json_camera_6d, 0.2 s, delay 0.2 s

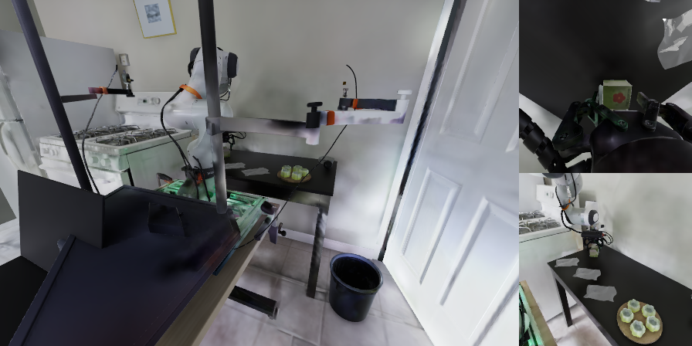R -251 -159 1464, 0 93 37, -93 14 -33, 84. Camera 446, 0 -93 -38
{"arm": {"position": [-0.251, -0.159, 1.464], "rotation": [0.359, 0.343, -0.868, -0.933, 0.137, -0.332], "gripper": 0.084}}

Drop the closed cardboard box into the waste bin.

{"arm": {"position": [-0.252, -0.147, 1.472], "rotation": [0.348, 0.349, -0.870, -0.937, 0.134, -0.321], "gripper": 0.084}}
